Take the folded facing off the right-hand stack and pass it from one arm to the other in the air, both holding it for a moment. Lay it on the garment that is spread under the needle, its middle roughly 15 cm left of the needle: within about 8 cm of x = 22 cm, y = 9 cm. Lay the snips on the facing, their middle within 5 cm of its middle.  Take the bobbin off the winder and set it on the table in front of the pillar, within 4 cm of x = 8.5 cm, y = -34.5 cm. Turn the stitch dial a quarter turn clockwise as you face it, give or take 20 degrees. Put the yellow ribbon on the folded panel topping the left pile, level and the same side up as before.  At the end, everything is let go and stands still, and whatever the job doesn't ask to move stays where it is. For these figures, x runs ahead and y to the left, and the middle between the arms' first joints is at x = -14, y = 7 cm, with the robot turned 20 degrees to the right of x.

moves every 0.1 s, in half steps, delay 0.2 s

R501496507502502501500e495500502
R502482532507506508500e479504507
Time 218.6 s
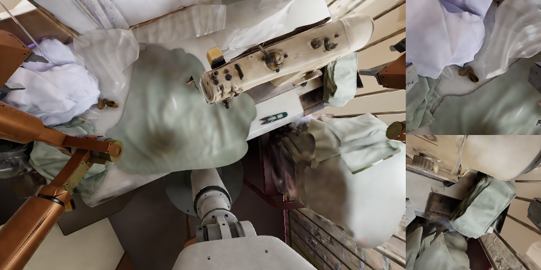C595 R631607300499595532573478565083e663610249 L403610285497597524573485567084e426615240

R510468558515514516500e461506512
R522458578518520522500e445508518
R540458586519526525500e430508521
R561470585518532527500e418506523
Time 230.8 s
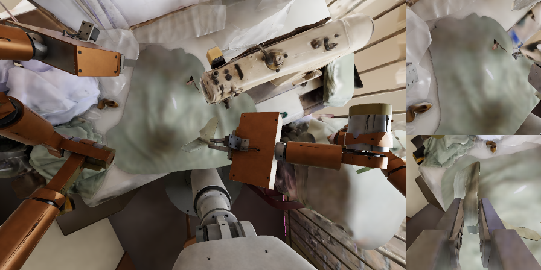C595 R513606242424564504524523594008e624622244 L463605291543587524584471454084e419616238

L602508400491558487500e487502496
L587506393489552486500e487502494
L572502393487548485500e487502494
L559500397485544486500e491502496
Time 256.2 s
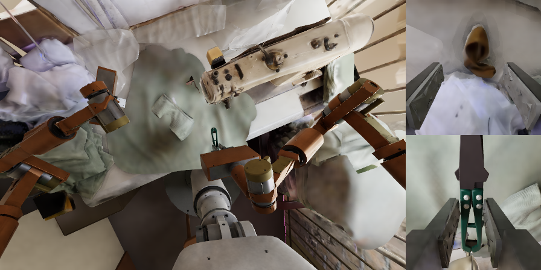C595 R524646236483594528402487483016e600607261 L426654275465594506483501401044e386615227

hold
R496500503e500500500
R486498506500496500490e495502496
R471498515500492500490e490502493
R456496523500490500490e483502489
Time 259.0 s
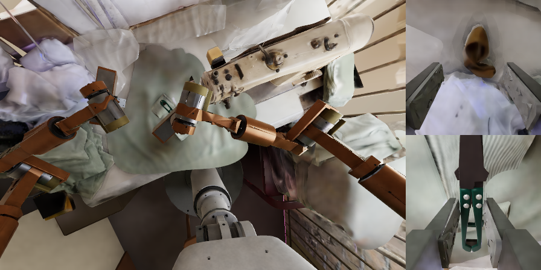C595 R484655265484597518428500431016e577608245 L426654275465594506483501401044e386615227

R497514501e507486528
R497510505
R496514503
R497516501
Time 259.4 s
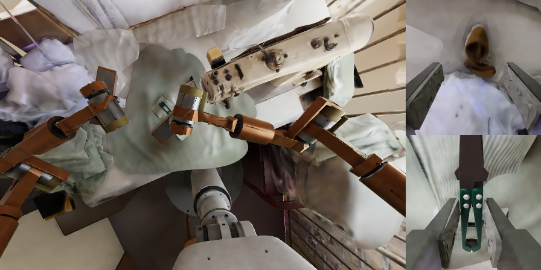C595 R483658265484597518428500430016e577607247 L426654275465594506483501401044e386615227

R499510502e503492512
R498510499e504492515
R499510502
R499508502
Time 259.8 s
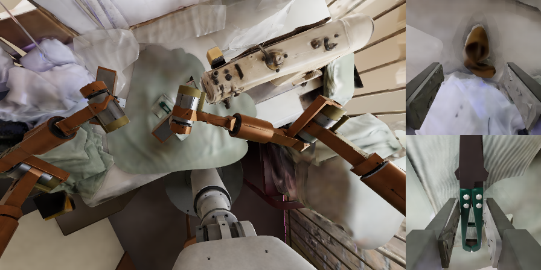C595 R483661264483597517428500430016e577606247 L426654275465594506483501401044e386615227

R500502500500500500520
R500500500500500500520
R500500500500500500508
hold
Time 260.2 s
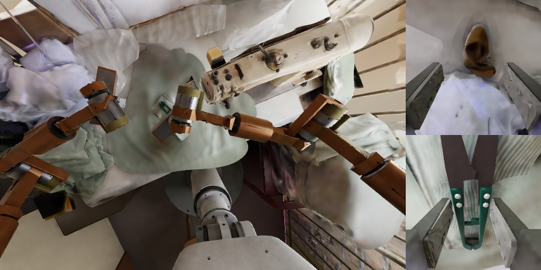C595 R483662265484597517428500430035e578606248 L426654275465594506483501401044e386615227

hold
hold
R500490500
R500478500
R500474500
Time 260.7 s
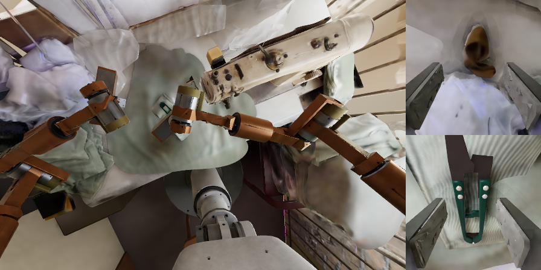C595 R483661265484597517428501430035e577606248 L426654275465594506483501401044e386615227

R500474500
R499484502e500490513
R499494502e502494510
hold
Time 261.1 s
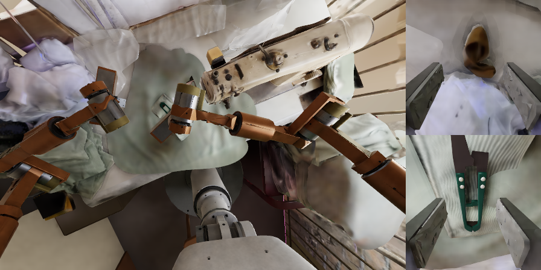C595 R483657265484597517428500430035e577604250 L426654275465594506483501401044e386615227

hold
hold
R500492500499504502500e502500501
R499464502497512507500e504496506
R502430505492524512500e506490514
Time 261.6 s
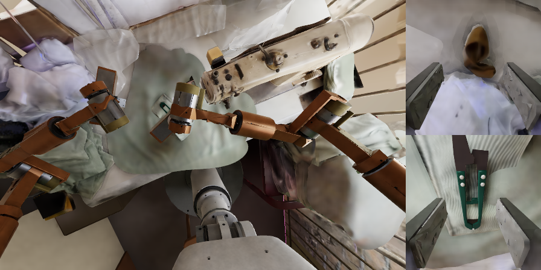C595 R483655265483597517426499432035e577603251 L426654275465594506483501401044e386615227

R506398512489534517500e507486521
R512374517490540522500e507482526
R522360519489546523500e510478529
R532352520488548525500e511476532
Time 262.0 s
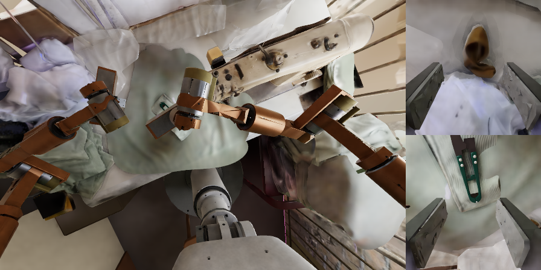C595 R484636267476596515414486451035e578601255 L426654275465594506483501401044e386615227

R543352521489548528500e511476532
R551364523490546526500e512476530
R553380519491540522500e509476527
R550402515492534521500e507480521
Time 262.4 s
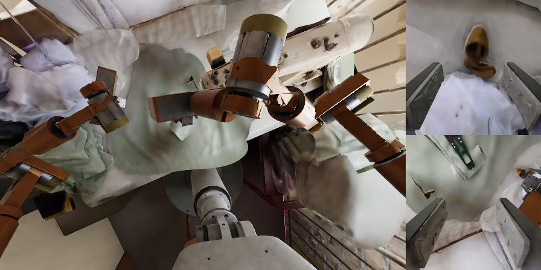C595 R492605271464591518407465487035e580596261 L426654275465594506483501401044e386615227

R541428511493526514500e507484517
R525458508496516509500e504488511
R509484504500506504500e502496505
R502496501
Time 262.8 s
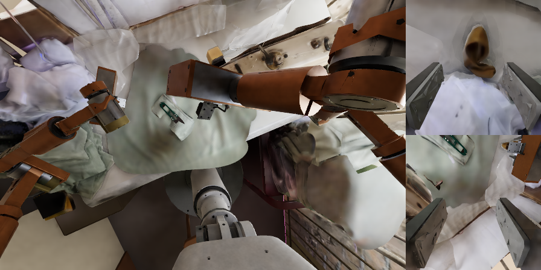C595 R500589274457588522411455507035e582593264 L426654275465594506483501401044e386615227

hold
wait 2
R509504504496504498500e505500503
R532514522488514497500e522498515
R563524544478528494500e545498526
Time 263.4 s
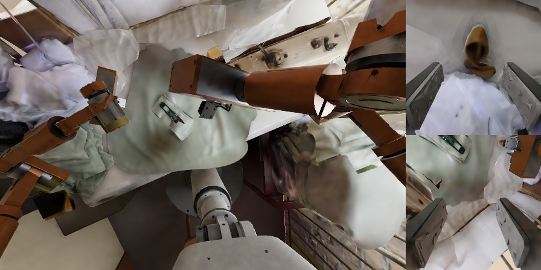C595 R502590274458588521411455511035e585592267 L426654275465594506483501401044e386615227

R594530559469542490500e565496536
R617530566464552487500e580492541
R634526567462556486500e593490543
R643520563464558487500e599488539
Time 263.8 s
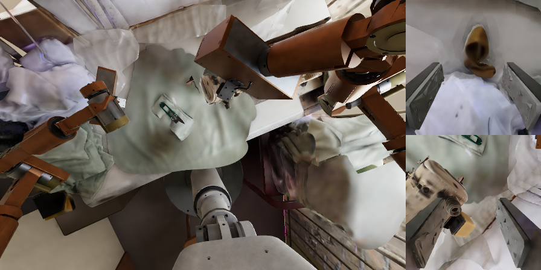C595 R519595285469594513416466543035e595592272 L426654275465594506483501401044e386615227

R643512554467558486500e600488533
R635506543469556487500e593484527
R618500532472548489500e582486520
R591496524480534490500e563488513
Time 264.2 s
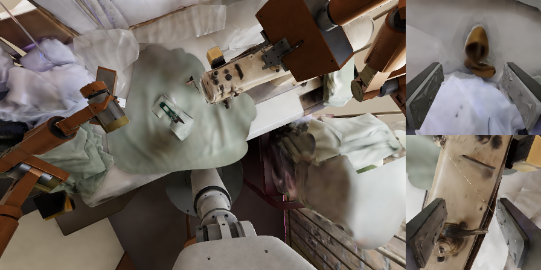C595 R549598296481598499442490581035e614589279 L426654275465594506483501401044e386615227

R554496513489520495500e537492507
R520498505496508498500e514498502
hold
hold
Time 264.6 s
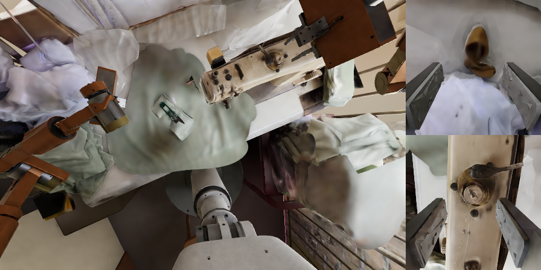C595 R562597299485599493457500590035e624587281 L426654275465594506483501401044e386615227

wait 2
R498512499
R496524498
R496528498
R496528500
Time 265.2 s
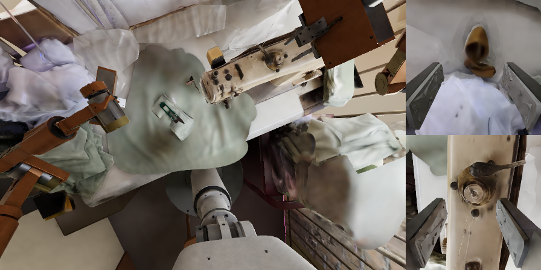C595 R562600299485599492457501590035e624589280 L426654275465594506483501401044e386615227

R496528500e491524482
R496522498e488524483
R496520498
R500520500
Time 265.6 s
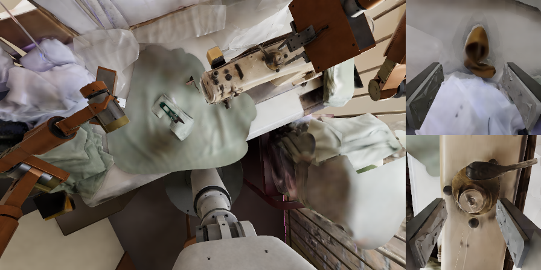C595 R561606299485599492457501590035e624593277 L426654275465594506483501401044e386615227

R500512500
R500510500
R500514500e493516488
R500512500e491516487
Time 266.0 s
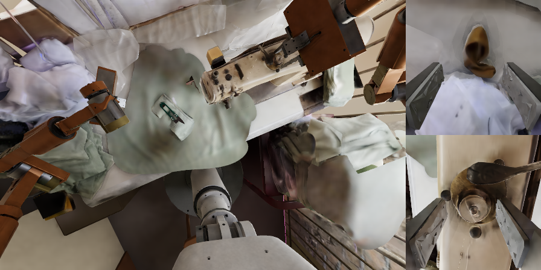C595 R560608299485599492457501590035e624595276 L426654275465594506483501401044e386615227

R499506497
hold
R500500500500500500477
R500500500500500500477
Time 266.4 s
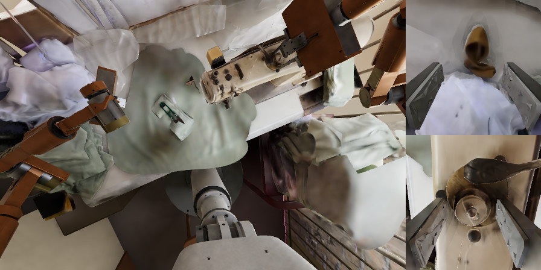C595 R561610299485599492457501590035e623596275 L426654275465594506483501401044e386615227

R500500500500500500491
R500500500500500500492
R500500500500500500492
R500488500
R500476500
R500480500
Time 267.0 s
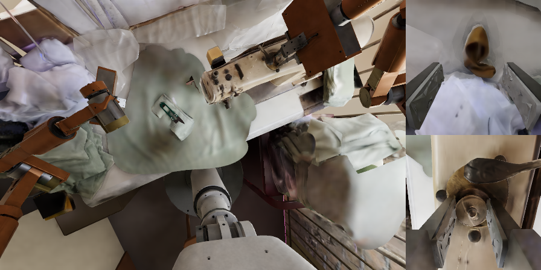C595 R561609299485599492457501590020e623596275 L426654275465594506483501401044e386615227

R500480500
R500474500
R499478502
R499490502e487500498
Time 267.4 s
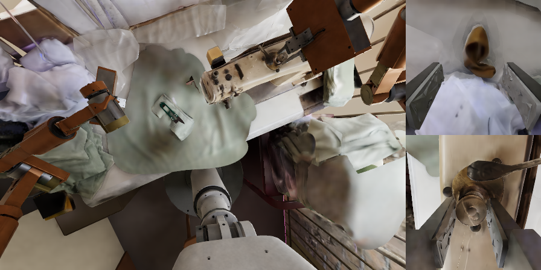C595 R561604299485599492457501590020e622594276 L426654275465594506483501401044e386615227

Re489504495
hold
hold
hold
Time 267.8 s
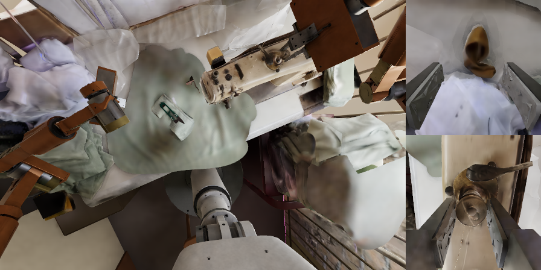C595 R561602299485599492457500590020e621593277 L426654275465594506483501401044e386615227

R503500499504492500490e510498503
R510500494518474500490e538492509
R522504482530450497490e574482518
R538516463536430491490e601470520
R555536438529420485490e616464516
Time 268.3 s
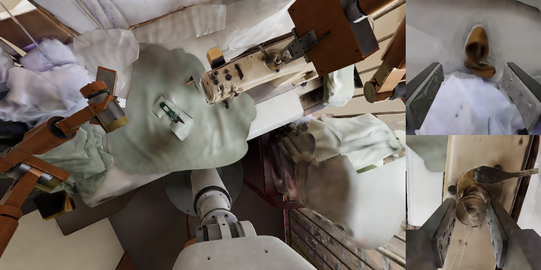C595 R562603297486599501439491579020e628591278 L426654275465594506483501401044e386615227

R572554415519416480490e620460509
R582562404509424478490e610460502
R578556411501440480490e589464496
R555536442497464488490e555478496
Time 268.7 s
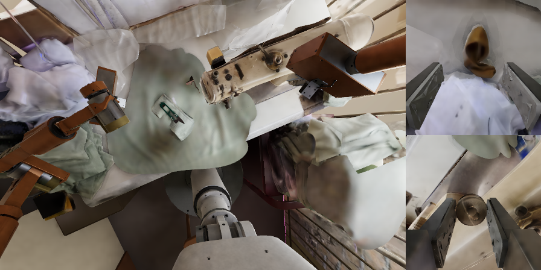C595 R576613280495599510404492528020e649585280 L426654275465594506483501401044e386615227

R524514478498488495490e523490498
R505504498
R499500502
hold
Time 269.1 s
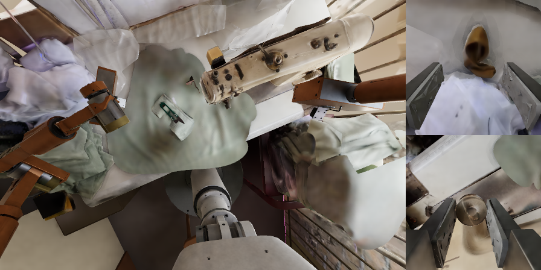C595 R583618273499600508401498513020e659581280 L426654275465594506483501401044e386615227

hold
R502522501495502502490e514512489
R506582505485510504490e542540458
R525650508473520505490e572566424
R555692506472526502490e589570399
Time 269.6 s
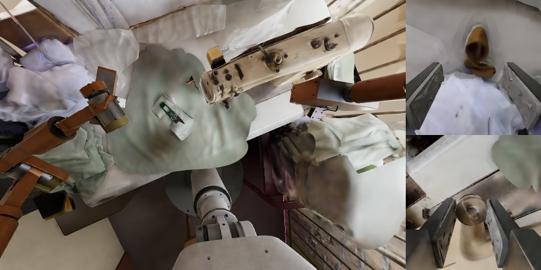C595 R583630274497600501402497517020e665586272 L426654275465594506483501401044e386615227

R578690500479524497490e583556402
R568634493489516495490e556534429
R532554493496506498490e524514469
R506510496
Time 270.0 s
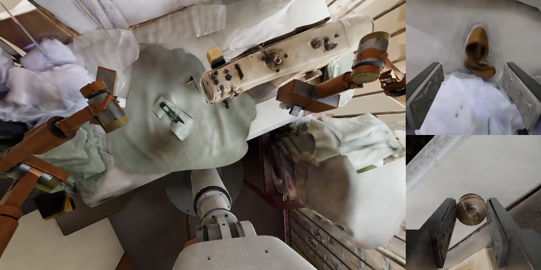C595 R596661274498599489405501531020e676595260 L426654275465594506483501401044e386615227

hold
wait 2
R500508500
R500514500
R500516500
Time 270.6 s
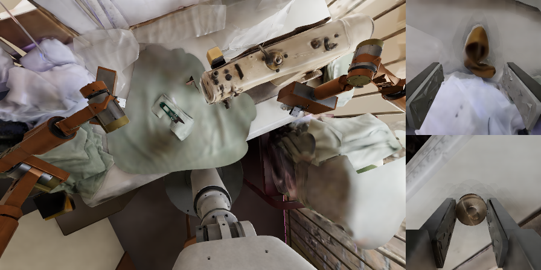C595 R596662274497599489405500531020e679596257 L426654275465594506483501401044e386615227

R500518500
R500518500
R500516500
R500510500
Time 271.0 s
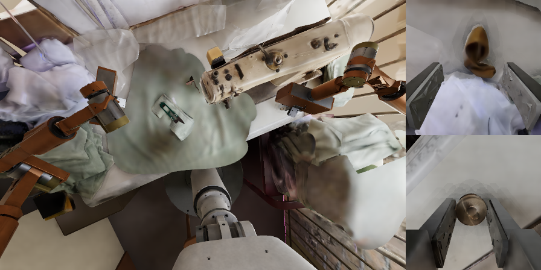C595 R596666274497599489405500531020e678597256 L426654275465594506483501401044e386615227

R500504500500500500518
R500500500500500500518
R500500500500500500507
hold
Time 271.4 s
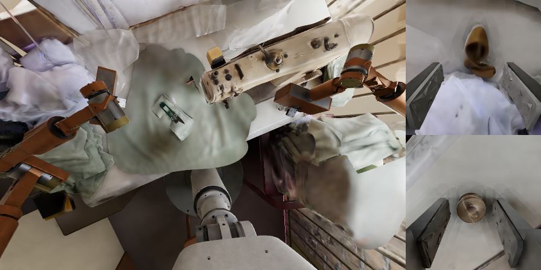C595 R596667274497599489405500531038e678597256 L426654275465594506483501401044e386615227

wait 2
R500488500501496498507
R499476497503492499507
R498482499504494500500
R498482499504492500507
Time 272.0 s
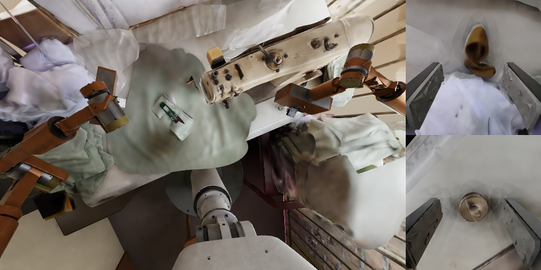C595 R596665273498599490404501528044e678597257 L426654275465594506483501401044e386615227

R499474497505490498507
R500480500503494499500
R500494500
hold
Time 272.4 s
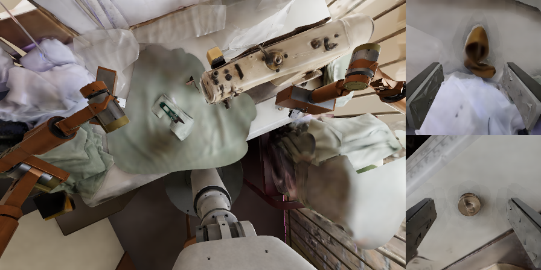C595 R595661273498600492403500523051e678595258 L426654275465594506483501401044e386615227

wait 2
R505492509505488494500e492496512
R517468528519460478500e471484537
R528432556532434462500e448466566
R533398578540422448500e431450582
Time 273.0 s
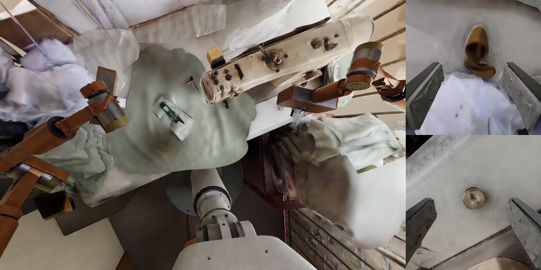C595 R598658276507600499401507510051e674593263 L426654275465594506483501401044e386615227

R532376586543426443500e427442582
R523378576538444449500e436444569
R512414548525468467500e458460542
R502464519511488487500e482484518
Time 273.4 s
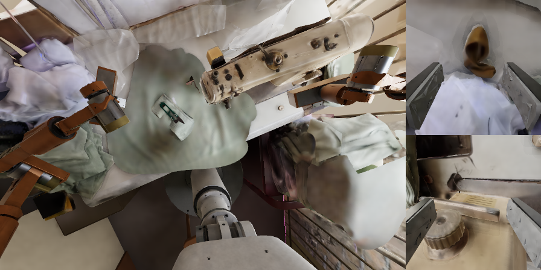C595 R605635292535586537418547468051e664585276 L426654275465594506483501401044e386615227

R498492504
hold
hold
hold
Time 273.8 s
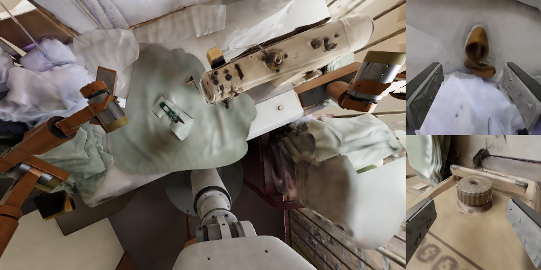C595 R606630294538582542422553466051e658582280 L426654275465594506483501401044e386615227

R503508504503500488500
R503516508508502479500
R499522511509502473500e447538494
R499524511509502471500e444548486
R498518504507504481500
R499516506505502480500
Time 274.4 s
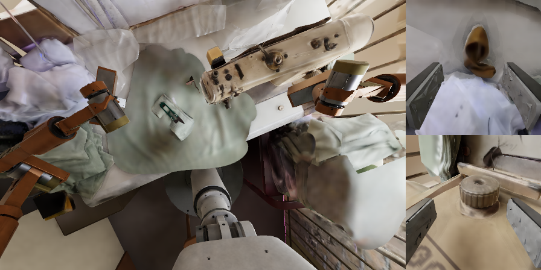C595 R606635296554570547434570471051e649586280 L426654275465594506483501401044e386615227

R502520510509502473500e457532488
R503514508508502479500e470538479
R500518504505504480500
R498520508508504475500
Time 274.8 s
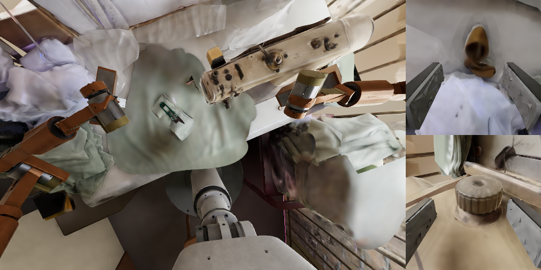C595 R606638297563560549444579475051e642591278 L426654275465594506483501401044e386615227

R506518510506502483500
R514514511503500493500e510530474
R512508508502500496483e514528476
R504506500500500500483
